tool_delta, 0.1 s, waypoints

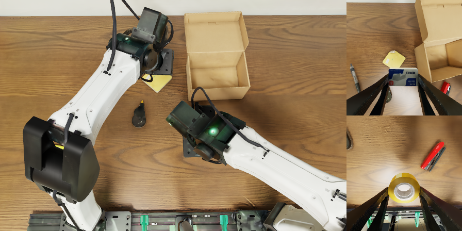R 81 663 147, 1 98 18, 100 -2 2, 54. L -35 626 381, 19 88 43, 98 -14 -14, 52. Camera 789, 0 94 33, 100 0 0

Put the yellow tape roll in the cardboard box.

R526511502494503497459 L500500501501500500459
